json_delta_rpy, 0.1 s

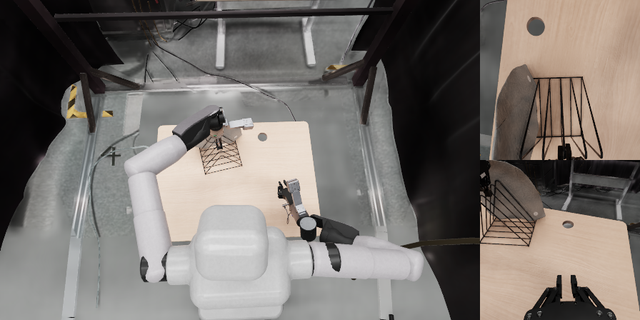R 321 -204 159, 82 22 -52, 26 -97 0, 14. L 504 72 172, 0 0 -100, -98 -21 0, 4. Camera -8 6 1379, 34 -2 -94, -4 -100 1

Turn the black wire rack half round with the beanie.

{"left": {"position": {"x": 0.4, "y": -0.1, "z": 1.4}, "rotation": {"roll": 0.0, "pitch": -0.4, "yaw": -1.4}, "grip": 0.00}}
